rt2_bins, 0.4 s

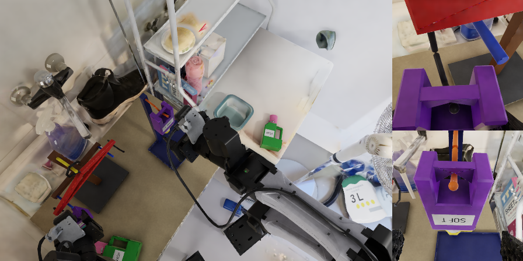R 319 -85 364, 88 23 -42, 26 -97 1, 82. L 309 284 216, 86 3 -51, 4 -100 1, 57. Camera 71 30 987, 32 -23 -92, -58 -81 0

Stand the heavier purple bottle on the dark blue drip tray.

0 128 128 128 128 128 128 34 118 127 129 128 128 128 210
